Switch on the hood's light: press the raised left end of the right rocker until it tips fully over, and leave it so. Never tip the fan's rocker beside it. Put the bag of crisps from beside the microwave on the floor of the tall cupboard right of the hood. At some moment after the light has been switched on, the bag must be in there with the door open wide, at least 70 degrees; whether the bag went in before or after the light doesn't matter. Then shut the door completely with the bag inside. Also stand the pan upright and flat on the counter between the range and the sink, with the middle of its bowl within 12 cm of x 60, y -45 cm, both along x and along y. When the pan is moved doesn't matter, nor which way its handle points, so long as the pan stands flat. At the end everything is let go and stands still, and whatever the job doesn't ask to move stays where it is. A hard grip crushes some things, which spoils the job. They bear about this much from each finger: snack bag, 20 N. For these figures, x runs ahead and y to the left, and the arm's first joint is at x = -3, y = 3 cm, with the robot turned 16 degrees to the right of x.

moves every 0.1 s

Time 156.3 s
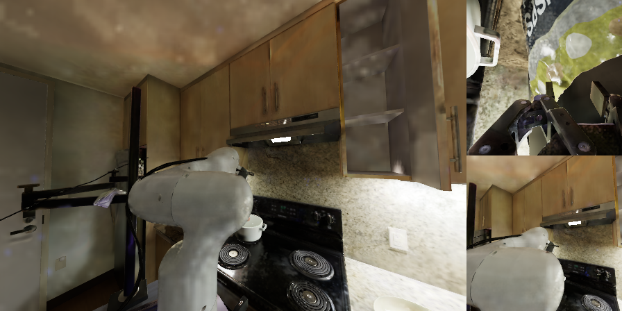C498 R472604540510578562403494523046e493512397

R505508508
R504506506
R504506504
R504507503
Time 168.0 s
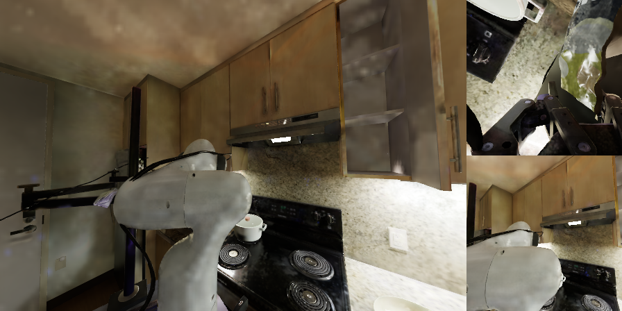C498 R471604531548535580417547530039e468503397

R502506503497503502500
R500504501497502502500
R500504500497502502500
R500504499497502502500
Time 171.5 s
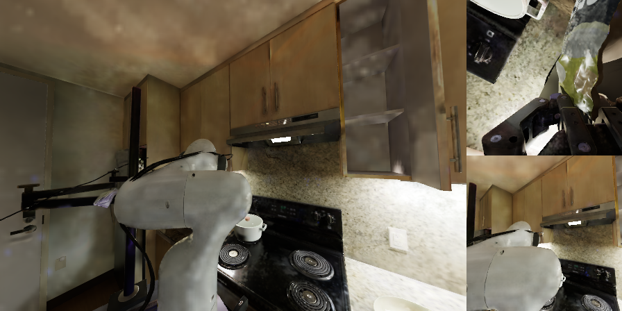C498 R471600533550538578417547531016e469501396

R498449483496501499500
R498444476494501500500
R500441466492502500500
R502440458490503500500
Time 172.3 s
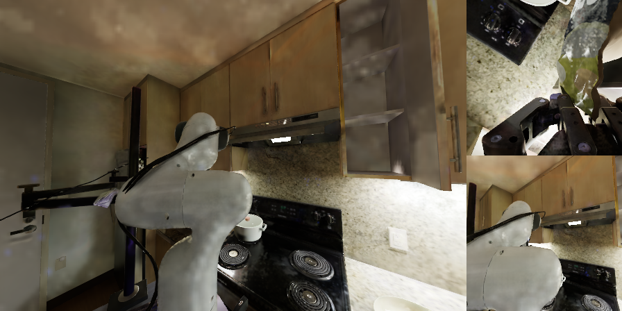C498 R470568520553551568418550527016e471472384

R507446450489503499500
R508451453491503499500
R508463460493503498500
R508472467495503498500
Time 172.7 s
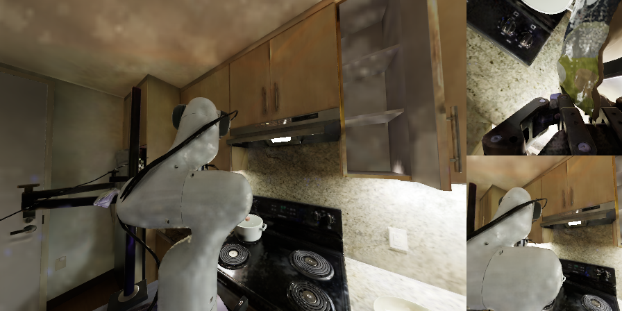C498 R469554511553557562417551524016e473460375

R508484475496503498500
R508491482498503498500
R508496487499503497500
R507497489499503497500
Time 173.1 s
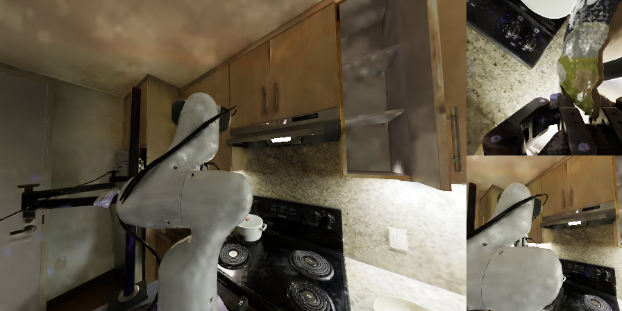C498 R470552508553559561417551523016e474458372

R506496491500503497500
R506495492500502498500
R504495493
R504495495
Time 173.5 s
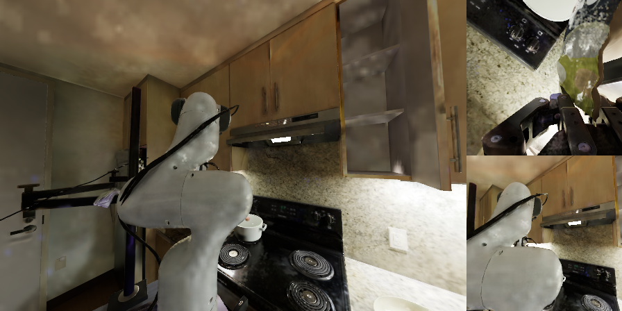C498 R471552506555558560418553524016e474457371

R503497497
R501498498
hold
hold
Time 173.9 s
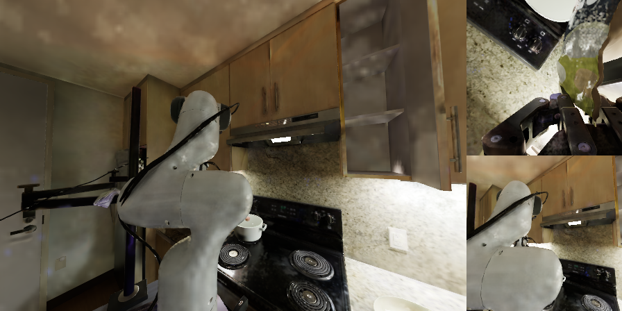C498 R471551505556558559419553524016e474456370

hold
R500501502
R500501502
R500501502
R499501502
R499501502
R499501502
R499501502
R499501502
R499501502
R499501502
R499501502
R499501502
R507500497499501500500
R514500493498502501500
R527499485497503502500
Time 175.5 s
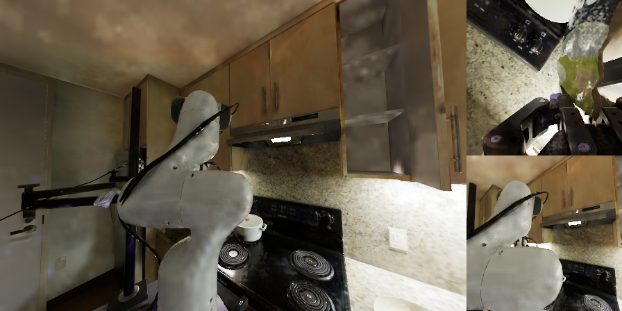C498 R473551505556558559419553525016e475456370

R537499476495504504500
R551499466492505507500
R559498458490505509500
R566499455488505511500
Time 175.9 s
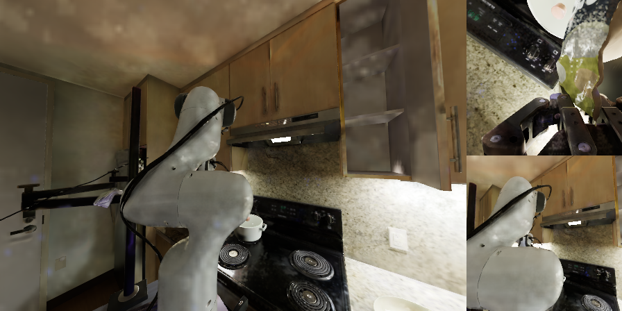C498 R488553498557565551418550528016e479453366

R569501454487505512500
R568503455487505513500
R566505457488504514500
R564505459489503514500
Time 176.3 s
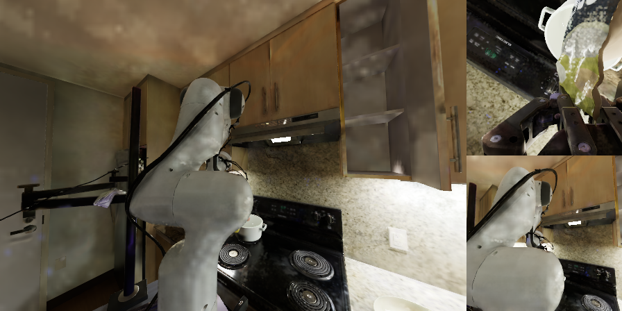C498 R511555487551577537414543528016e486449360

R564504459490502513500
R563500459492501511500
R562497459494500510500
R561494457496499509500
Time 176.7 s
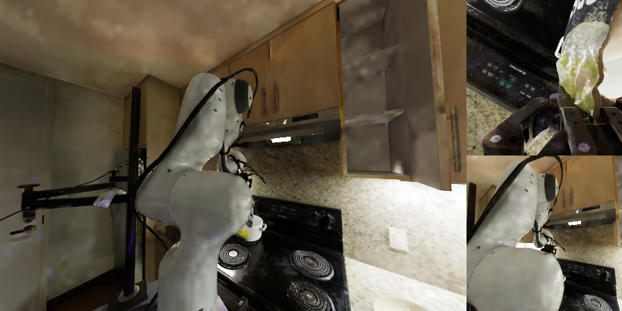C498 R532558476544585528411537527016e492447355

R560491456498499508500
R560488455499498506500
R559485454500498505500
R557482453501498503500
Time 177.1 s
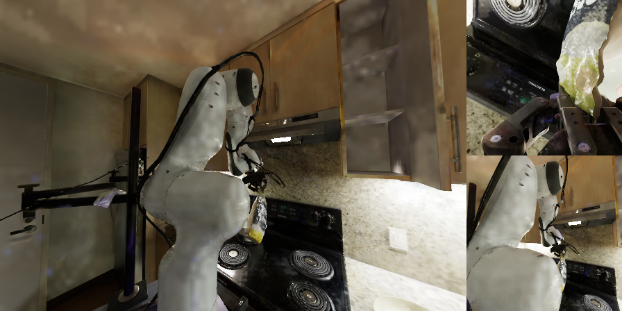C498 R552557463539589525409533526016e495445349

R556480452502498503500
R555477451503498502500
R555475451503498501500
R555473450504498500500
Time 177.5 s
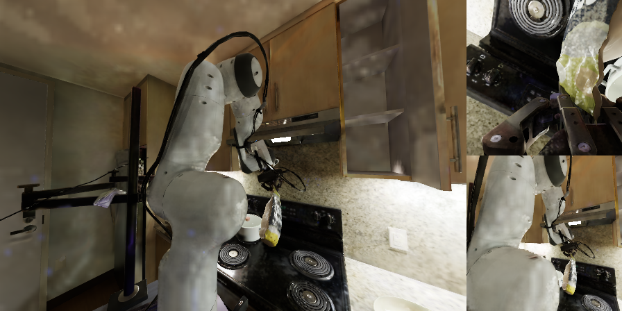C498 R571553449537589525408531526016e497443343

R554472450504499499500
R553470450505499498500
R552469450505499498500
R550467450506498497500
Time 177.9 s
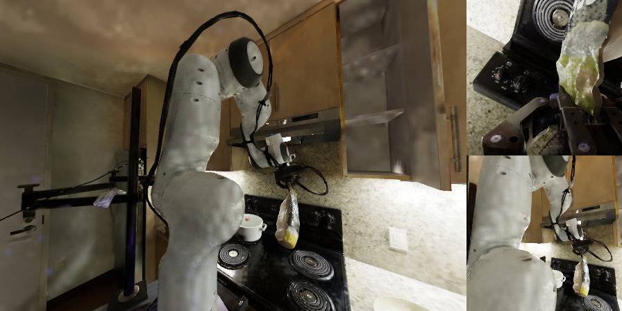C498 R588546435538589527409531527016e496441337

R550465449506499496500
R549462449506499495500
R548461448506499494500
R547459448506499494500
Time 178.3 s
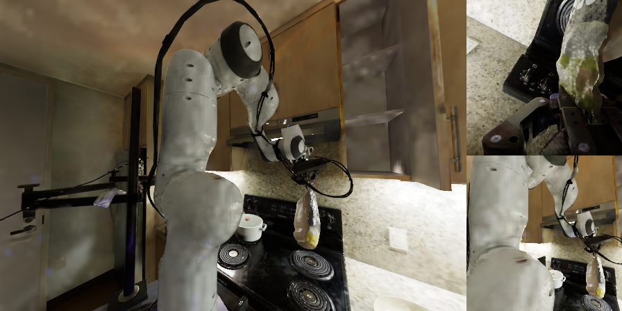C498 R604537420540587530410532528016e495440332

R547458448506500493500
R545454449506500492500
R545451450506501491500
R543445453507501491500
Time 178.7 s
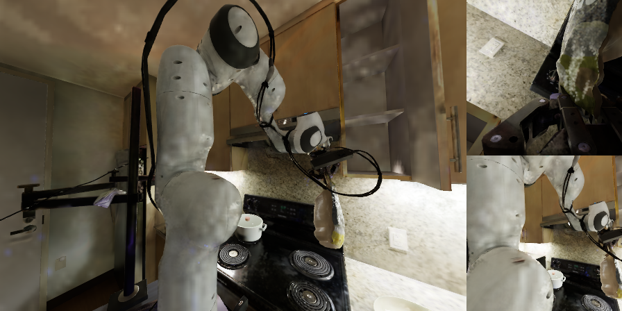C498 R617527404546583533412536530016e493439327

R541441454507502490500
R538436457508502490500
R535433459508503490500
R530429462509503490500
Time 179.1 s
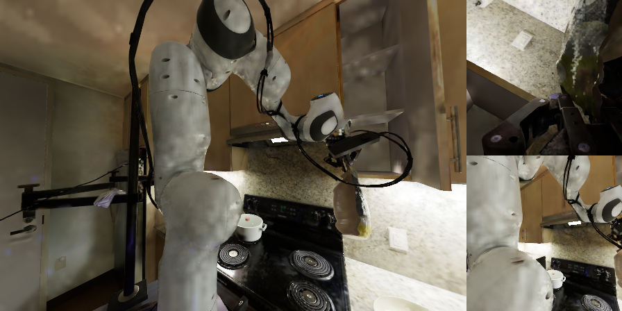C498 R629510391554576536417542536016e491438322

R527426464510503489500
R523424468511502489500
R520421470511502489500
R517419475512502489500
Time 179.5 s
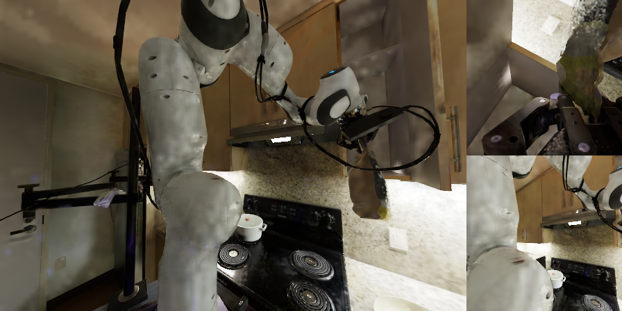C498 R636489381564566540424548544016e487437317

R515418478513502489500
R514418482514501489500
R514417483515501489500e494500492
R515424485514500490500e497500495
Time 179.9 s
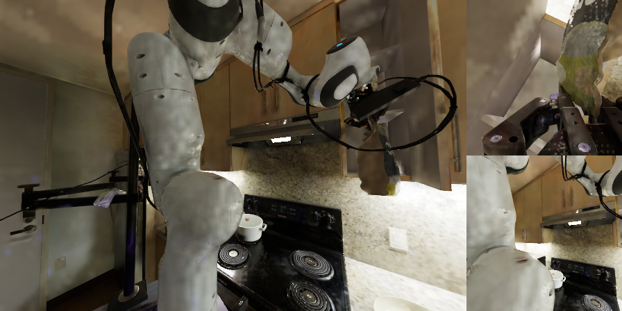C498 R640467375571553546430549552016e484437313

R515431487513500491500
R513446489510500493500
R511458490507500494500
R508472494505499496500
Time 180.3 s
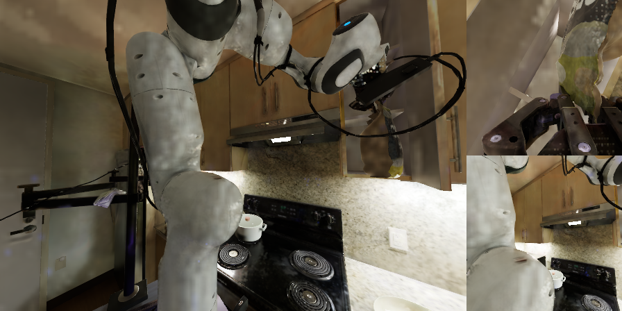C498 R643452372575544550433548557016e484437313

R506483497503499497500
R505489498502499498500
R505491499
R505491499
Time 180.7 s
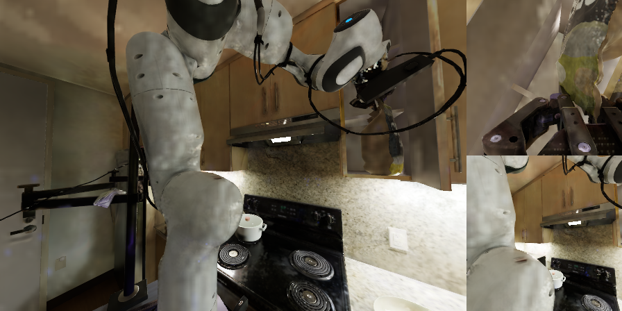C498 R643451372575543551434548557016e484437313

R505491498
R505493498
R504495499
R503498500
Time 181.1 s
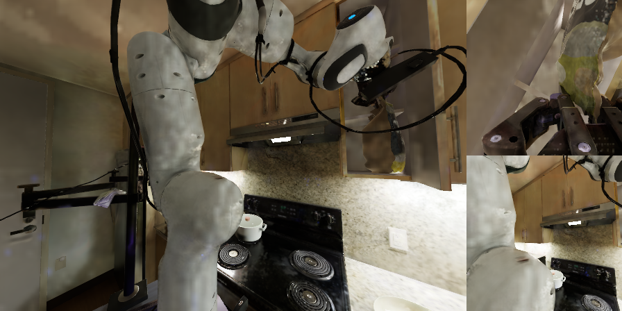C498 R644449371575542551434548558016e485437313

hold
hold
hold
hold
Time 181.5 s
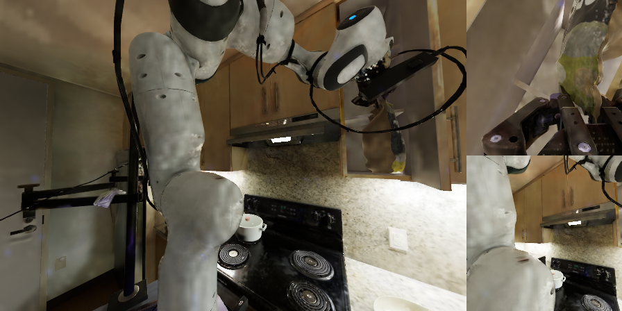C498 R645449372575542551434548558016e485437313

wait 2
R502500502501500499500
R506501504
R513502509503500498500
R519502512504501497500
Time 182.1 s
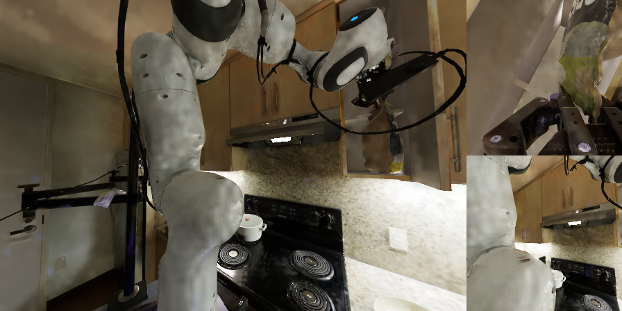C498 R646449373574540553433547558016e487437314

R527503517506501496500
R534503520507502495500
R538503523506503495500
R540502525505503496500
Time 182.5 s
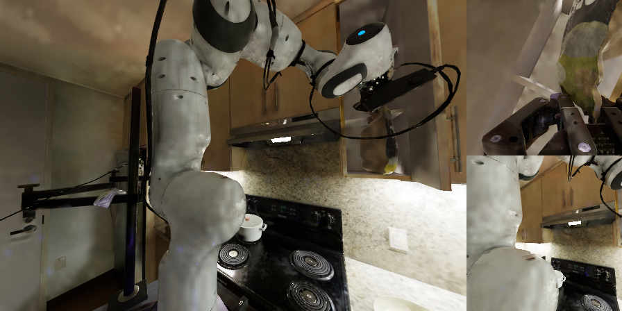C498 R653450380575534558434544561016e494438320

R541501528503503496500
R541500530502503497500
R540499532500503498500
R540499533500503498500
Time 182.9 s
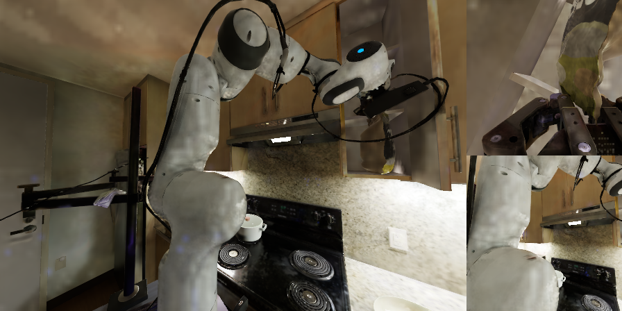C498 R662451389576531558435545562016e503441330

R539499534
R539500534
R540501533
R541501532501503501500
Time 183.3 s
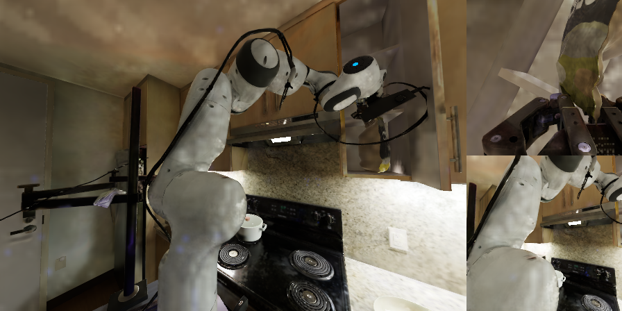C498 R671451402576530558436546562016e512447340

R542502530501503501500
R542502528500503501500
R539504523500503501500
R537505519500503501500
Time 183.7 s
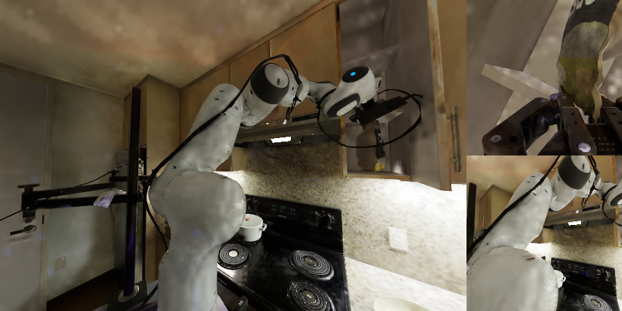C498 R679451413576529558436545562016e521456348

R533506513500503501500
R530507510500503502500
R527507506500503502500
R524508504500503501500
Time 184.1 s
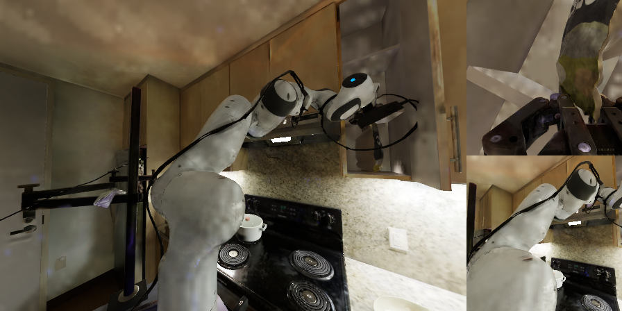C498 R684452419576530558435545561016e528464352

R521509500500503501500
R518511496500504501500
R515509492500504502500
R513506488501504502500
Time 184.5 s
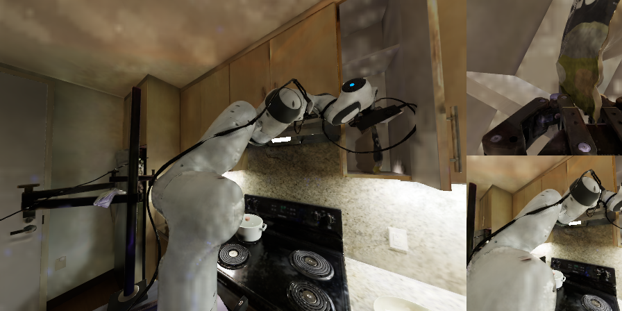C498 R686454422576529558435546561016e531468354

R511503486501504502500
R510504485501503502500
R510504485500503502500
R510504486500503502500
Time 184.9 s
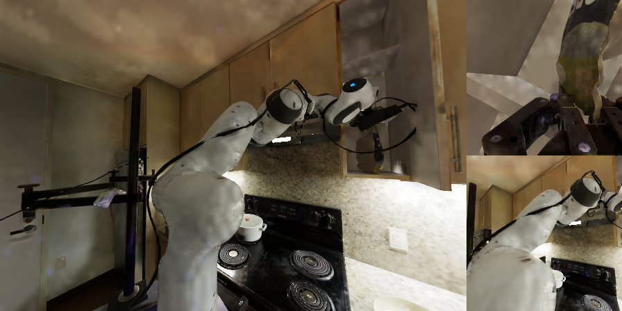C498 R687454421576529557436545562016e532469354

R508504488500503502500
R505503493
R502503498
R500503501
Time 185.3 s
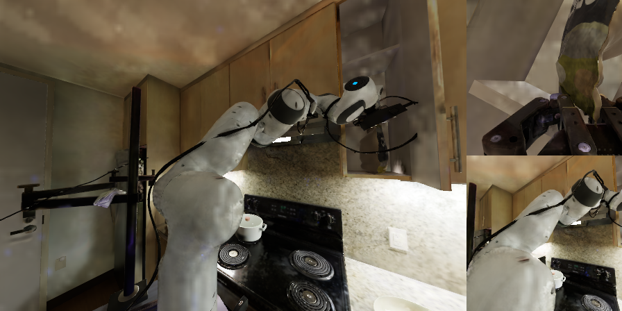C498 R689455418578530555437545564016e533469353

R499503502
R499503502
R500503501
R500503501
R500503501
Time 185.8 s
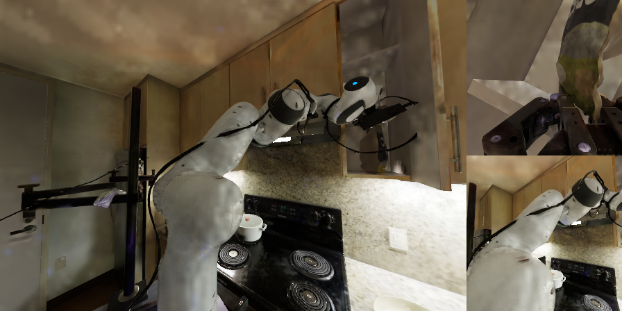C498 R689455419577530556437545563016e533469353

R500503501500500500511
R500503501500500500511
R500503500500500500510
hold
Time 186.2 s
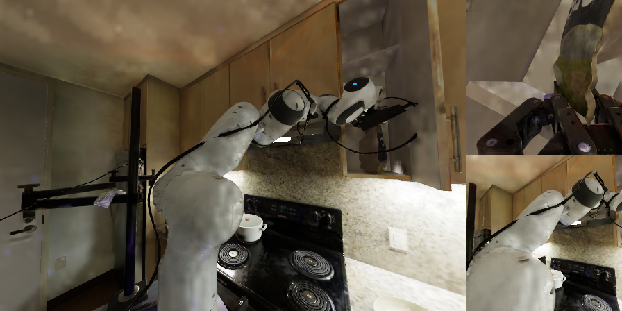C498 R689455419577530556437544563027e533469353

R500500498
R500500498
hold
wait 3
R490498491500500500508
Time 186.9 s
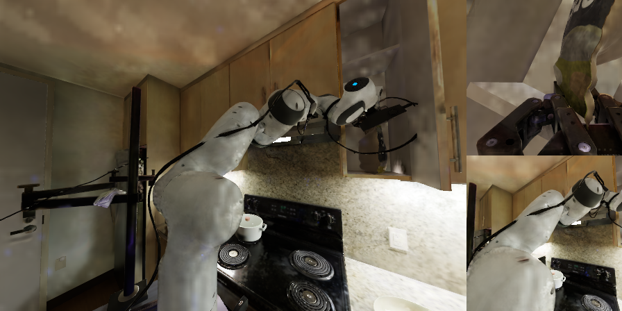C498 R689455419577530556437545563029e533469353

R481497483500500500508
R467494472500500500506
R454491464
R440488455502498502500
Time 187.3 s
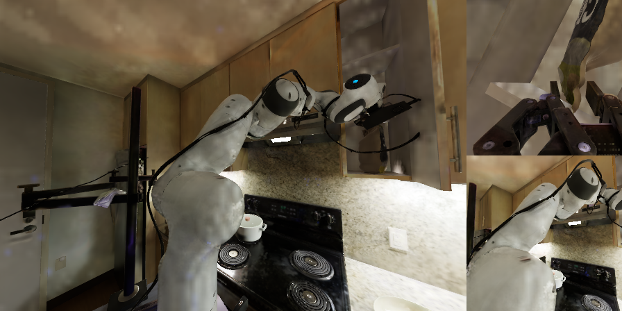C498 R686454411579530554439546564036e526461349

R431488449502497503500
R424489447502493505464
R419491449503489507464
R418493450504485509467
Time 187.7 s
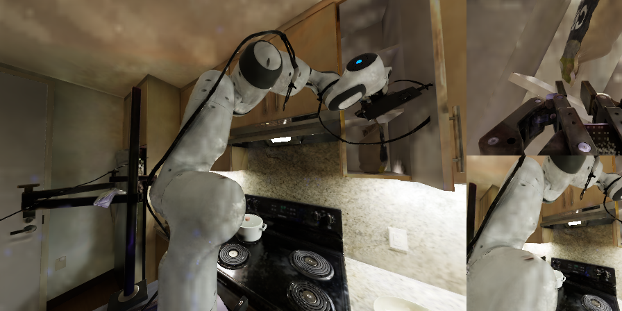C498 R670450396576531557435544563019e511446337

R416494453504481511476
R419493453504480512485
R423493450503480513494
R431494447502481514500
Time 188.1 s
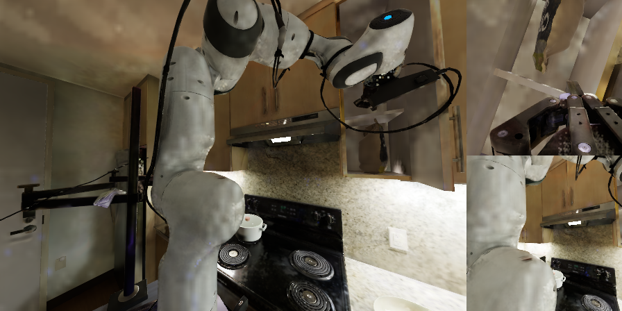C498 R650447383560537571420533550000e496439321

R438495445501483514500
R452498439500488516500
R463500434498493517500
R480503430497497518500
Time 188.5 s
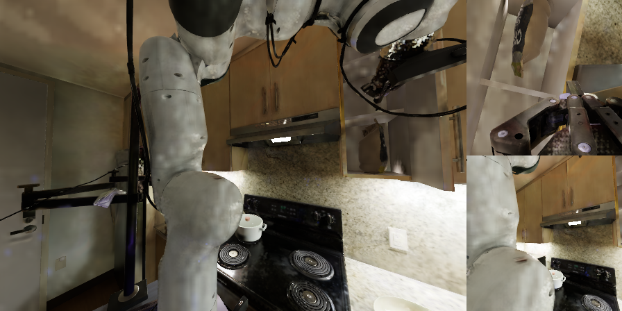C498 R636447365544545578410521539000e490438312

R493503428497501518500
R513501431499504515500
R529501435500505513500
R547500445502506509500
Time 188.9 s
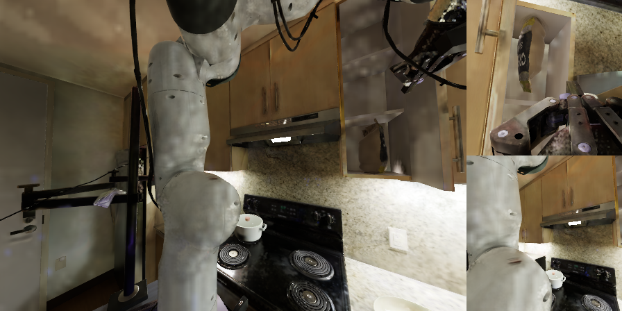C498 R635449343538550578409507540000e494439311

R560499454504506506500
R568499465505504502500
R570500472505503500500
R573499485504502499500
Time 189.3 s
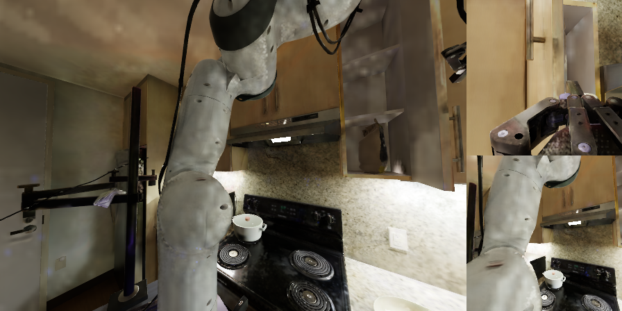C498 R652449331542542581411500546000e513445317

R573498497503501498500
R563496511
R552495522
R537493523497499502500
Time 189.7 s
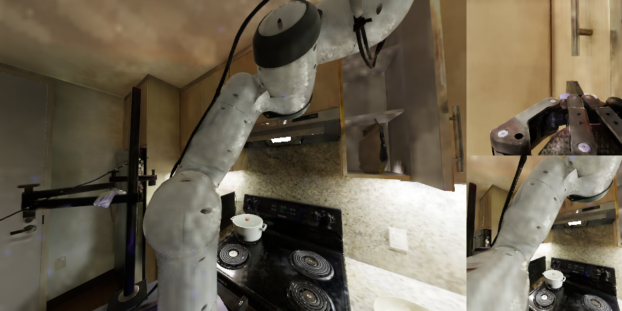C498 R670450332544538582412500547000e531456316

R526491520497498502500
R515491513497499501500
R508493507
R503494504
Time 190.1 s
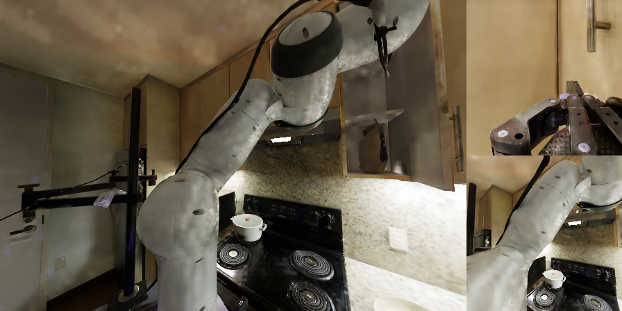C498 R675449335544540581412501547000e538462314

R500493504
R499493504
R498494505
R499496504
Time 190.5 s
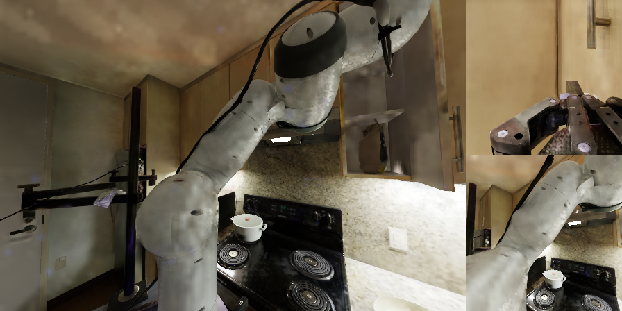C498 R675448335543540581412500547000e539463313

R500498503
hold
hold
hold
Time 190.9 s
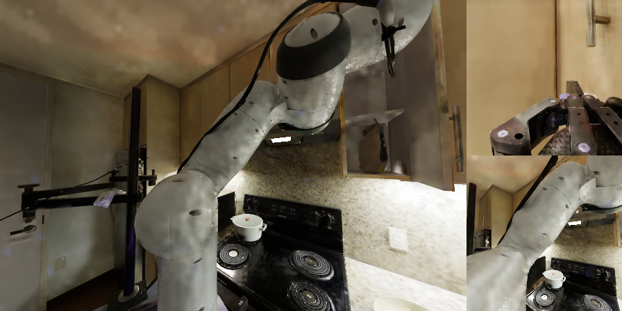C498 R675448336542541581411500546000e539464313

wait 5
R493499503
R487499507
R477499515
R468500520
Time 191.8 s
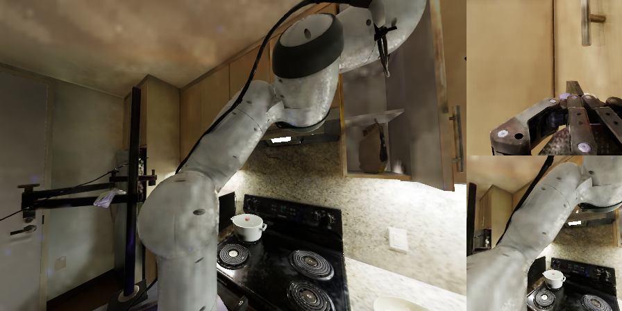C498 R673447338542541581411500546000e537461315

R458501529
R450502535501503499500
R446505543502504499500
R443509549503504500500
